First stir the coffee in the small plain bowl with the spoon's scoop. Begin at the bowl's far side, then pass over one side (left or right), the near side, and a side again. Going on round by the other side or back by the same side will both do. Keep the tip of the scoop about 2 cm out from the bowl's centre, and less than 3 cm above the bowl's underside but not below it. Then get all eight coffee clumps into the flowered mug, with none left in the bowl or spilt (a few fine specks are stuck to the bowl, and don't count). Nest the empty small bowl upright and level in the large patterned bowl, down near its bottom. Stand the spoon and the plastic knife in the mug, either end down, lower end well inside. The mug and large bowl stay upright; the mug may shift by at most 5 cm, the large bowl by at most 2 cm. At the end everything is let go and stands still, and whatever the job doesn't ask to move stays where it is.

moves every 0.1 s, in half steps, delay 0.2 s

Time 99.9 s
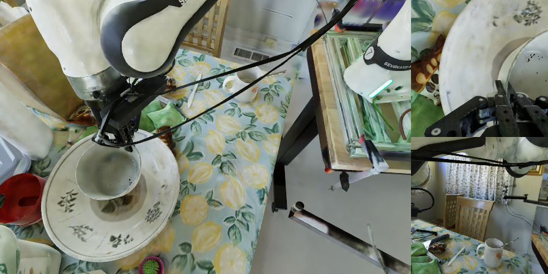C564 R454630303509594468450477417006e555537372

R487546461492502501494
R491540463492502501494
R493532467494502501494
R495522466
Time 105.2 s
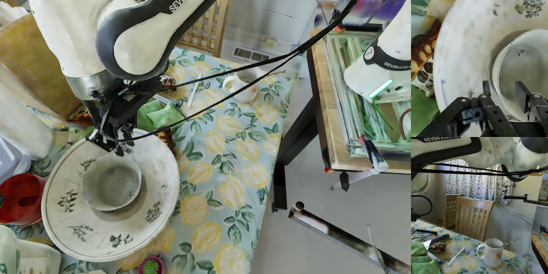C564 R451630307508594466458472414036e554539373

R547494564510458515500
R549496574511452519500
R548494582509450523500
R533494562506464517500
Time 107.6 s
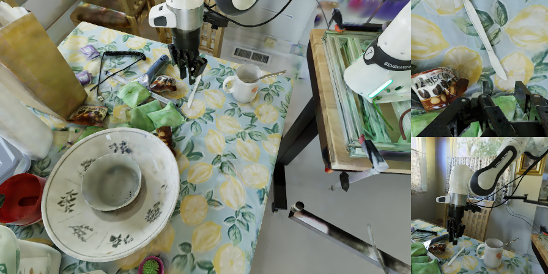C564 R489638369499598481575488435036e583508411

R495500539495460521500
R488510528493468519500
R480516517492472517500
R478520513492474517500
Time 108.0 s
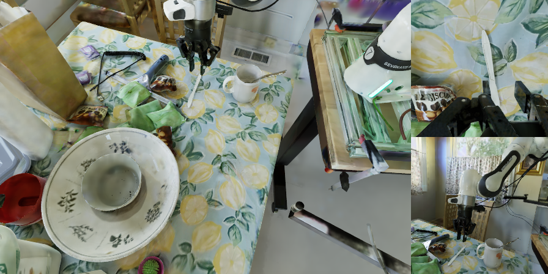C564 R495640379498598480589493456036e589508418

R474520514492478517500
R469512510492486515500
R465512507494492513500
R462512503494494513500
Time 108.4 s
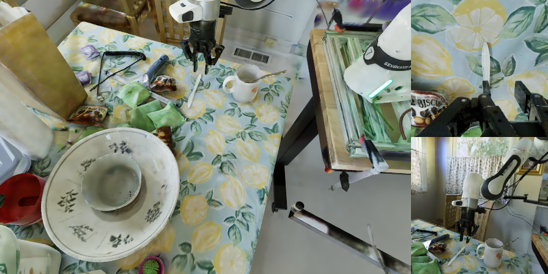C564 R498644382498598478594495468036e591510422

R460512502496496513500
R460514504496496513500
R460516506498498512500
R460518506497498510500
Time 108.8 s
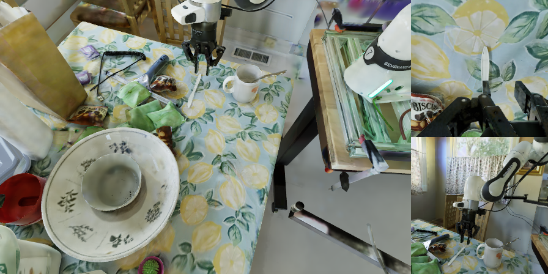C564 R499646383497597476596496471036e591512424

R458514506497498510500
R458508502497500510500
R454504502497500510500
R454500502499500510500
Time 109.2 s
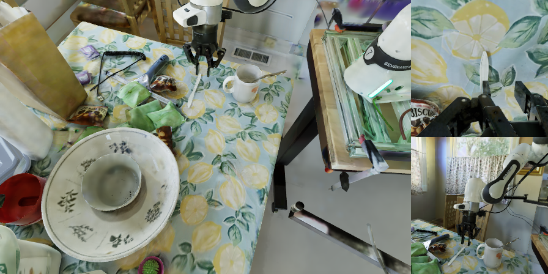C564 R500648383497597476596496472036e591513425

R454500504499500510500
R454500504499500510500
R460502504499500508500
R470504500
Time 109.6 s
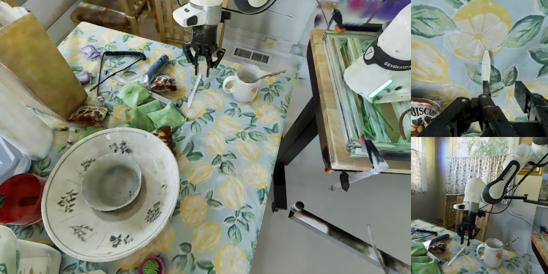C564 R498648383496597475596497472036e590514426

R482504499
R492502499
hold
hold
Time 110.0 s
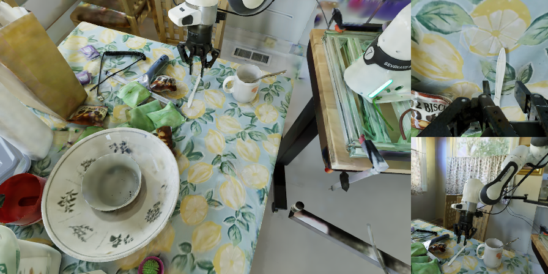C564 R494648383493597475596500472036e589516426

R504498501
R504498501
R504498501
R504498501
R504498501
R504498501
R504498501
R504498501
R504498501
R504498501
R504498501
R504498501
R504498501
R504498501
R506502503
R509506505
R511510507
R507514505
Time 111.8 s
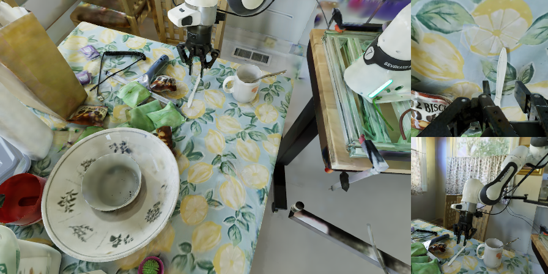C564 R494649383493597475596500473036e588516426

R505516503
R500516500
R498518498
R495520495
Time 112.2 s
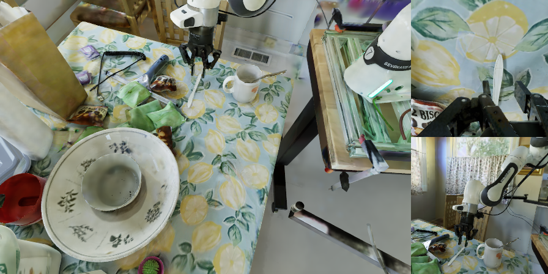C564 R496651384494597475596499472036e589516426

R493520493
R491520491
R490518489
R490518487
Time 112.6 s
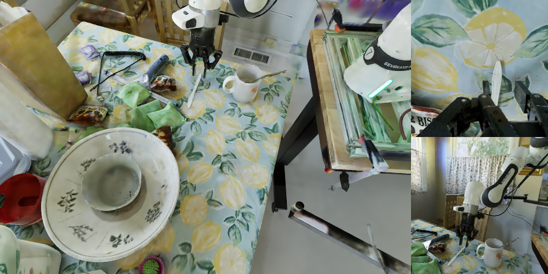C564 R496652386493597476596500472036e588516426

R488520488
R488520488
R488520486
R488522486
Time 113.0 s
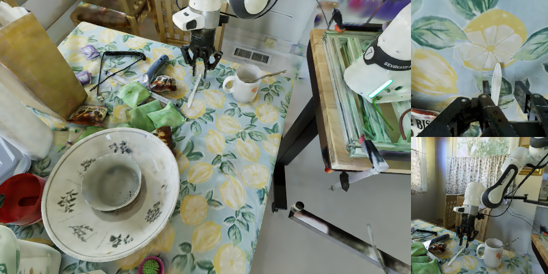C564 R497653386493597476596500473036e588517426

R488522486
R486522488
R486522488
R484522488
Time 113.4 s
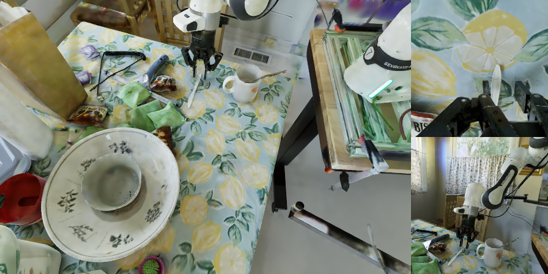C564 R497654386493597476596500473036e588517426

R484522488
R484524486
R482524486
R482526486
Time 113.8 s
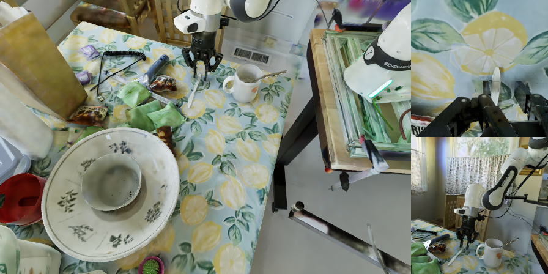C564 R497655386494597476596500473036e587518426

R482528488
R480528489
R482532488
R500500500500500500500
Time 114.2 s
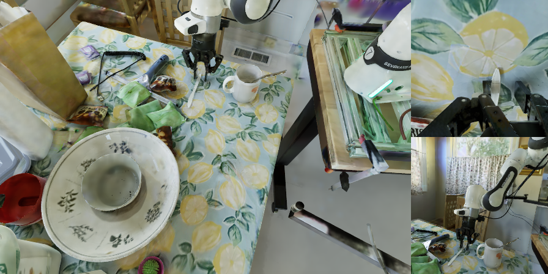C564 R497656385493597476596500473036e587518426

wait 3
R500502498
R500504498
R500504498500500500464
R500504498500500500464
R500504498500500500468
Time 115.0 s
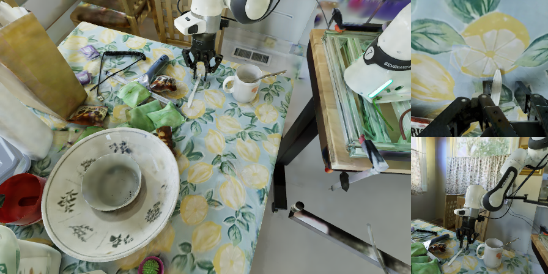C564 R497656386493597476596501474034e587518426

R502506498500500500476
R502506498498502498485
R500506498498502498490
R500506498498502498490
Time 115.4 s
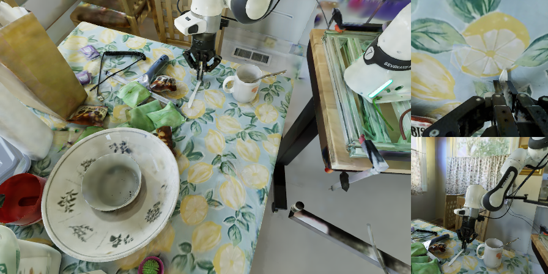C564 R497656386493597477597501474011e587518426

R500506498498502498490
R500506498
R500506498
R500506498
R500506498
R500490498
R500472498
R500438498
R501404496
R506414497
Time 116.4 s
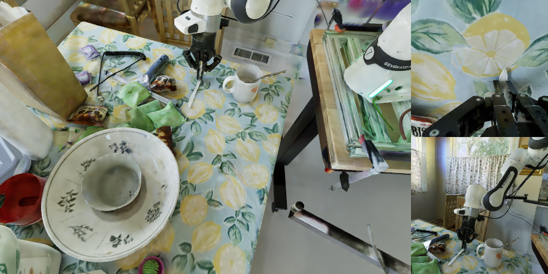C564 R497655386492597476596501474011e588517426

R512438498
R516466498
R513482494
R511488494
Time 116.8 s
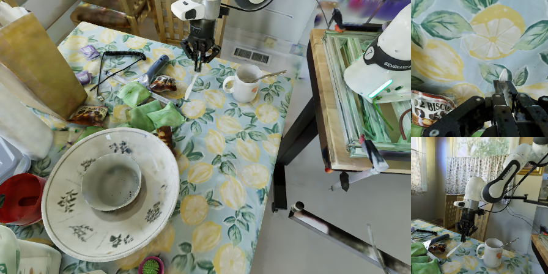C564 R496646386491597476596502472011e592513426

R508486497
R504486499
R502488500
R502492502
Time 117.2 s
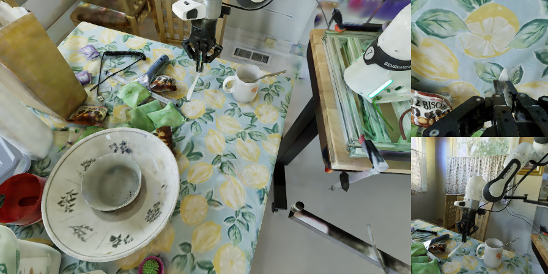C564 R497645385493597476596500473011e592512425

R502498500
hold
hold
hold
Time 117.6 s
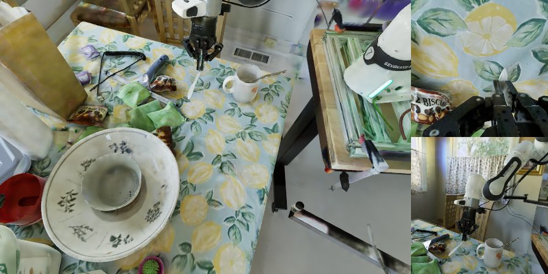C564 R497643385493597476596500473011e593511425

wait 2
R508478499506508497490
R520452497509516495490
R540434494519528489490
R556422494526538484490
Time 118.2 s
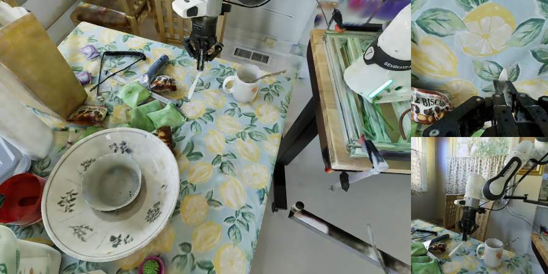C564 R498642385493597476596499471011e594508422

R568424493531542479490
R570428492533546477490
R570432494535548475490
R566436495533548475490
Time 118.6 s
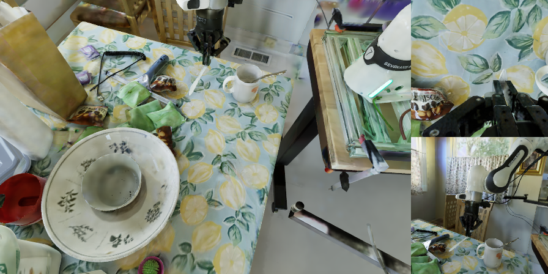C564 R504633382498599484590495457011e597499414

R559436492533548475490
R555436488531548475490
R550436485529548476490
R548434483527548476490
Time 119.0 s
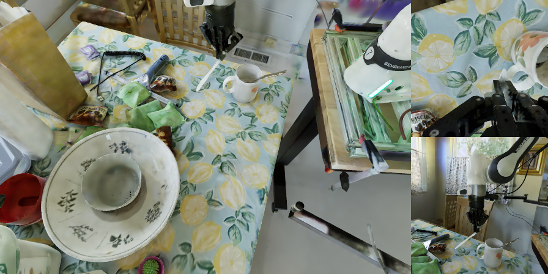C564 R515625380511599496577489437011e602489400

R542432482527548476490
R538430481525548474490
R533430479523548475490
R531430477519548475490
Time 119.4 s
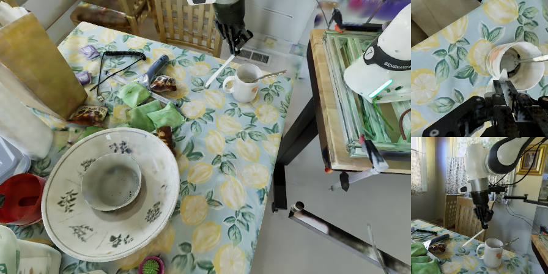C564 R526617377528596504556487418011e605484388

R527434478516548473490
R525434478515548474490
R521438479514548472490
R519440479512550472490
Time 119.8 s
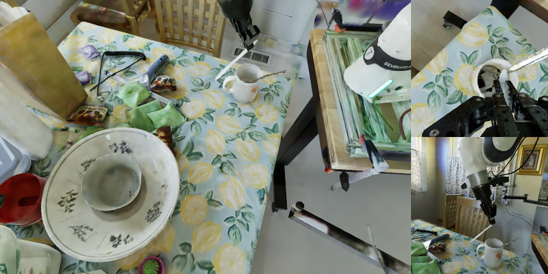C564 R533609374542591504537487408010e606483384

R515444478510550470490
R513448476508550469490
R511452476505548467490
R509456479503548465490
